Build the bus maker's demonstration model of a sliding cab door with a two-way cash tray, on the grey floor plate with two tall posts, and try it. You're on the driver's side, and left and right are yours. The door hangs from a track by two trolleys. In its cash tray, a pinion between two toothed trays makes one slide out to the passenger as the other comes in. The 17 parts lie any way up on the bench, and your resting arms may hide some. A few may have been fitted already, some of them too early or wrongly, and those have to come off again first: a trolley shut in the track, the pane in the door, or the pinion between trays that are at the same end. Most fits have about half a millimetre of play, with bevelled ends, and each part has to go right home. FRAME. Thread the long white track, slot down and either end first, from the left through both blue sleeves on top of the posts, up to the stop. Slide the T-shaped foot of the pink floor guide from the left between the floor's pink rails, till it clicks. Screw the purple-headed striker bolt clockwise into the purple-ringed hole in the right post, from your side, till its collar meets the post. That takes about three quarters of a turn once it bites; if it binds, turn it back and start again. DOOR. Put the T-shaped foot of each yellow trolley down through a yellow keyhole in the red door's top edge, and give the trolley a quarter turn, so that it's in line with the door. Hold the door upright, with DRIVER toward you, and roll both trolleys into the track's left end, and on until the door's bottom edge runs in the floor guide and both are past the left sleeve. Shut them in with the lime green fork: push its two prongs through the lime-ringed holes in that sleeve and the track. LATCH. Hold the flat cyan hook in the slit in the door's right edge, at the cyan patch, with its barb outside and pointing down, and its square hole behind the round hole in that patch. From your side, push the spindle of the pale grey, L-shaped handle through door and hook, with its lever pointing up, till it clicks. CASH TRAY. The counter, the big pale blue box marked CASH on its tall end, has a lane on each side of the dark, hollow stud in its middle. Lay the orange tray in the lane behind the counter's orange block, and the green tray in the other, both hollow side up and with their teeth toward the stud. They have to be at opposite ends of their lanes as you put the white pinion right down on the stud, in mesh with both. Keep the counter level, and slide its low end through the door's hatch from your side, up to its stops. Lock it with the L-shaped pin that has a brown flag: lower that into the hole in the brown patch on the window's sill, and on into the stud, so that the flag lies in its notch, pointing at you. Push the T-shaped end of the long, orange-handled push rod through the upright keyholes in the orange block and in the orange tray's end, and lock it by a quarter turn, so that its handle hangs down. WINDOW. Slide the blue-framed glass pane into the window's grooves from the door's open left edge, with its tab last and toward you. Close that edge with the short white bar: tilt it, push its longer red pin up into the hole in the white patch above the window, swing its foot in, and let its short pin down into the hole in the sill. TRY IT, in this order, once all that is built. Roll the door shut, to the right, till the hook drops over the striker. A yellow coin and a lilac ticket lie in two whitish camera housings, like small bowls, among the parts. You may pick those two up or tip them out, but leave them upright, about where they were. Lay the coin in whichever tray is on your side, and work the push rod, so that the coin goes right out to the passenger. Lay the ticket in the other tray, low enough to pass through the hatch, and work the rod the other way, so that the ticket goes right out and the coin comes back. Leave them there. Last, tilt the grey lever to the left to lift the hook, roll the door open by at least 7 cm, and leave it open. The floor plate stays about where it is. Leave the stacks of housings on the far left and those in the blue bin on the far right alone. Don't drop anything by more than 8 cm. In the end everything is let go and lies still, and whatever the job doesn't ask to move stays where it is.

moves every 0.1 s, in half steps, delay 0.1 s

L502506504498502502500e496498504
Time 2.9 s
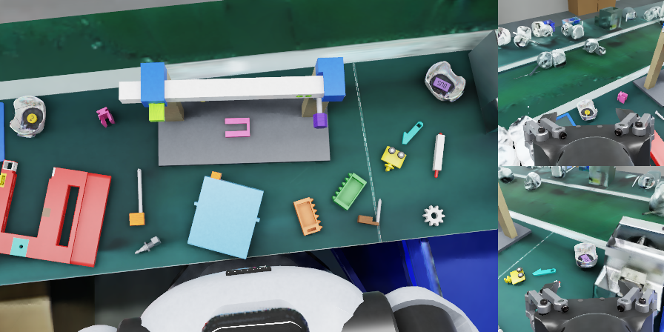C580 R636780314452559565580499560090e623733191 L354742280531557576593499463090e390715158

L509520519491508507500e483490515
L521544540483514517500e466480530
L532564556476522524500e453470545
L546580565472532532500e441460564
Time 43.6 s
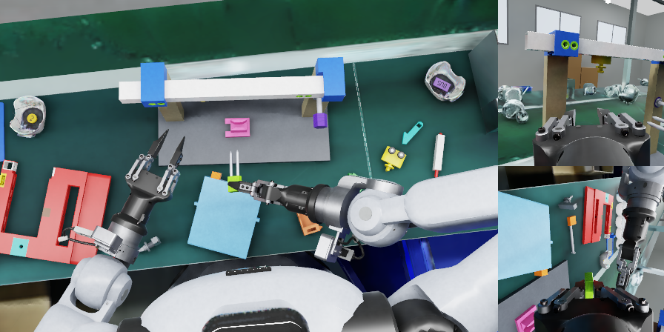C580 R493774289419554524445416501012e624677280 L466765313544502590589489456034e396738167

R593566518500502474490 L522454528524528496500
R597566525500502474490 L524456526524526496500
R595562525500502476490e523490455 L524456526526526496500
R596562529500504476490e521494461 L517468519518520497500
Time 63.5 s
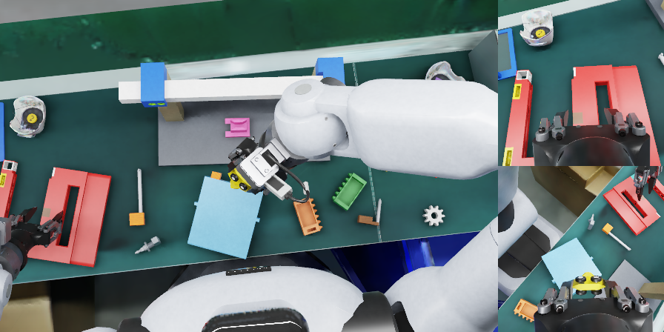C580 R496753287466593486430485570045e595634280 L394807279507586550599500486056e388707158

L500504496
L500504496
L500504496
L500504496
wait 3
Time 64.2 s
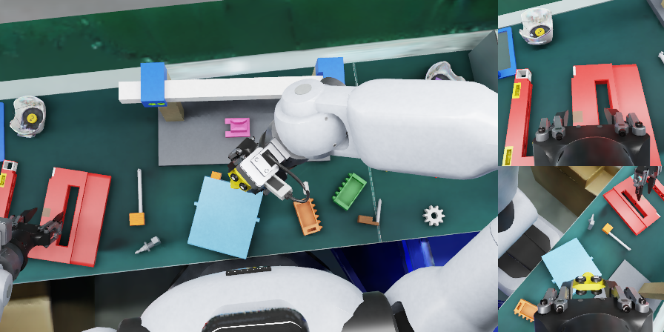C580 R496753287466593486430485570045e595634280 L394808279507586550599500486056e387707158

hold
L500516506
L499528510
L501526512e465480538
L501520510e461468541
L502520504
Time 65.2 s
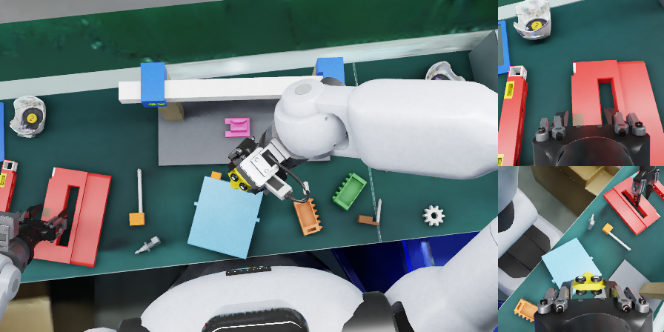C580 R496753287466593486430485570045e595634280 L394815282507586550599500486056e379702168

L502508506
L502506506
L502504506e484482525
L502500506e487482521
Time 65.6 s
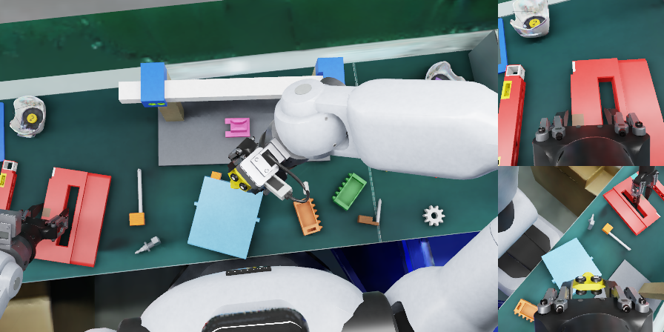C580 R496753287466593486430485570045e595634280 L394817283507586550599500486056e377700172

L500500500
L500498502500498500460
L500498502500498498460
L502498504500500498460
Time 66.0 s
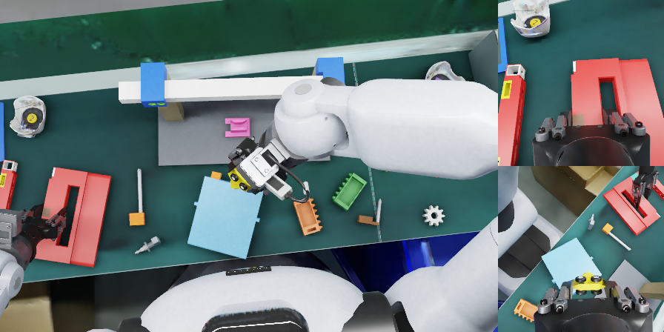C580 R496753287466593486430485570045e595634280 L394817282507587549599500486044e375699174

L502498502500500500460
L502498502500500500460
L502498502500500500460
hold
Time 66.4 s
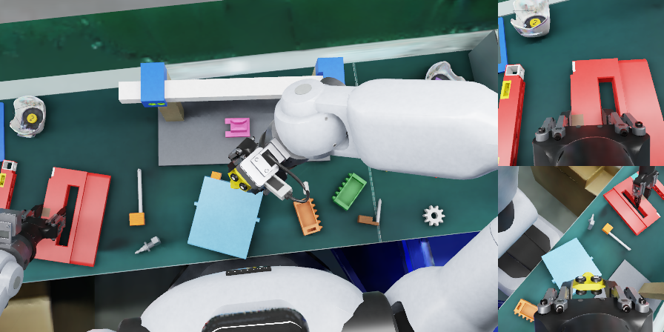C580 R496753287466593486430485570045e595634280 L395817283507587549599500486044e376698173

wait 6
R493480487496508500490 L498484500
R486462475490516497490 L498468500
R480446471486522497490 L504448502502504500490
R480444473484526499490 L510438503504508500490e514470475
R485454485482530499490 L520442501510518503490e511462479
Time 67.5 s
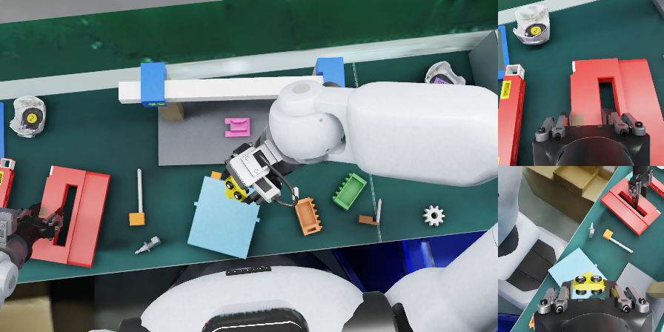C580 R493745281466592482443494582045e596632277 L396808283509586550599500483044e378696169

R492466493480530501490 L530452498512526505490
R498478502480530501490 L537466493512530507490
R504484506480532501490 L542472497514532507490
R505490510480532501490e505488480 L545478493514534505490
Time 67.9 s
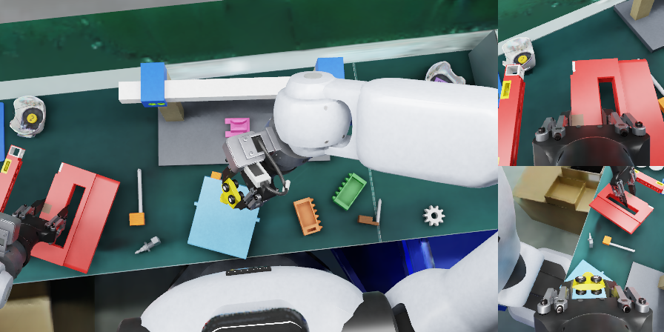C580 R492740279461589476462508592045e598632275 L403800283516582555593506463044e380691165

R507494513480532501490e500482478 L545478493512534505490
R509496517480532499490 L543478493512534507490
R509498517480532501490 L544476495514534507490e515504479
R509498519480532503490 L543478493514534507490e518512477
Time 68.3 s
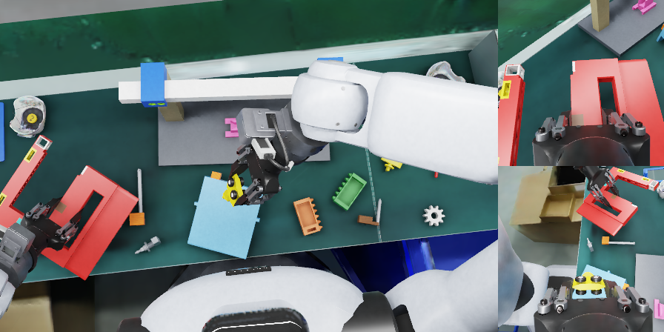C580 R494739281455585473484522596045e599631272 L412796281527578556580515441044e381688163

R509498515478532500490e491480481 L544478497516534505490
R507498517478532500490e479470479 L546478497516534505490
R511500521480530499490 L545482493514534505490
R511502521480532501490 L542480495514534505490e504512494
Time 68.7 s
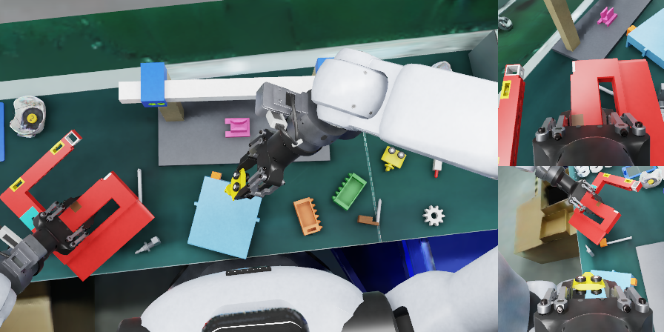C580 R495739284449580470505538592045e599629269 L422791281538573557562525426044e383689161

R509500519480532501490e489484487 L542482495514536507490e504518494
R509502519478532500490e477474486 L544480497514534507490
R511504521480530499490 L546482497514534505490
R510508525480532499490 L546482497514536505490
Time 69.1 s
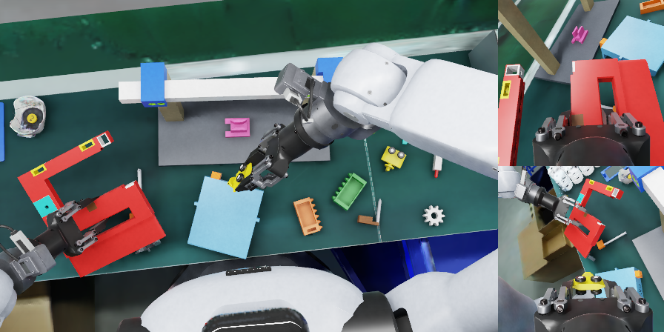C580 R497739287441575470525552582045e597627268 L431788280549570553541535416044e383691162

R508508525480532501490e480486499 L542484495514534507490
R508510527478532500490e470482502 L542486495514534507490e491512513
R512514531480530499490 L546486495514536505490e489514517
R510518535480530499490 L546486497514536505490
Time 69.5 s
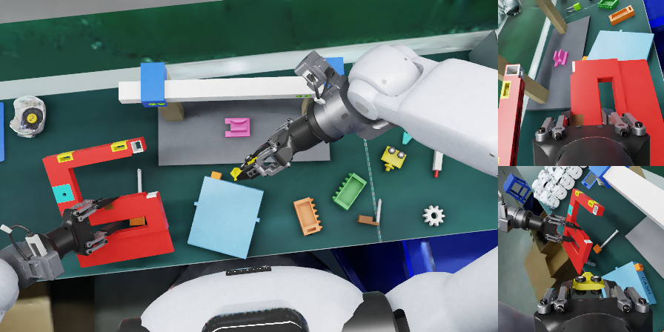C580 R498741292435571473541563565045e594625269 L440785279558567545516545412044e380691165

R510520535478532498490e475496518 L544488495514534505490
R508518531482528499490e467490516 L544488495514534505490
R508516527486522499490 L546488495514536505490
R505508516492512499490 L546490495516536507490
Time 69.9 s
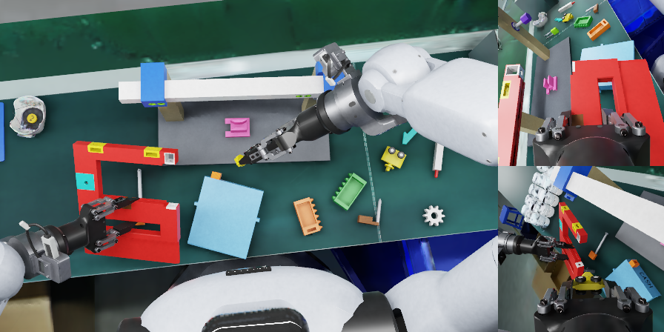C580 R499744297430568476553571547045e590625271 L449782278566566536492554416044e376693172

R503504508e476490504 L544490495516536505490
Re468484500 L547490493514536505490
L544492495514534505490
R500498504 L546492495514534505490
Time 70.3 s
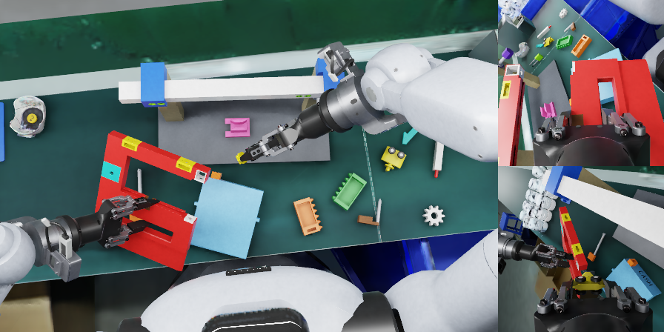C580 R500745298430568477554571545045e587623272 L458781277571566526469561427044e371693182

R498496504 L547492493514536505490
R498496504e474488500 L546492495514536505490
R500498502e468486500 L546494495514534505490
R504502500 L547494493514536505490
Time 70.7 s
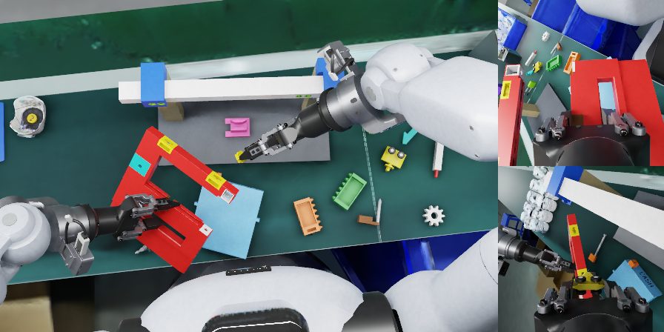C580 R499745298430567477554571545045e585623272 L466780276573567516452565441044e367692194

L547492491514536505490
L545492493514536507490
Re476492502 L544492495514536507490
Re474490502 L538492497512530505490
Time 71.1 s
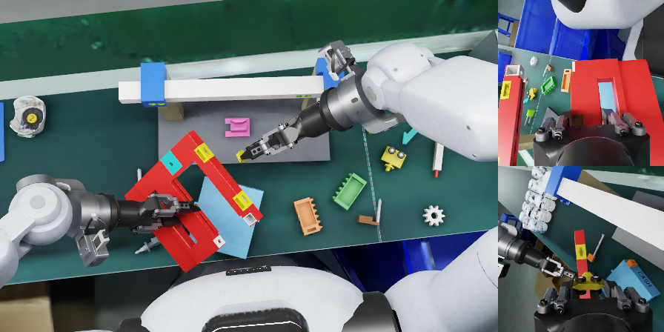C580 R499745298430567477554571545045e583622272 L476778274571570502435567465044e365690211

L530494498510524503490
L520496499506516502490
L512498501504510500490
L504498502
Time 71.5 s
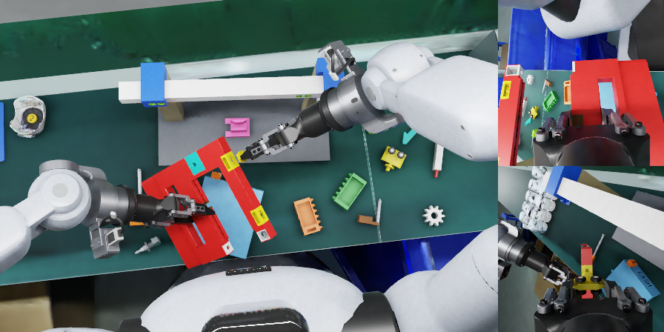C580 R500745298430568477554571545045e581621272 L481777274570571496430568477044e364689221

hold
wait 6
R498502502498500500490
R498502502496500500490
R498504502
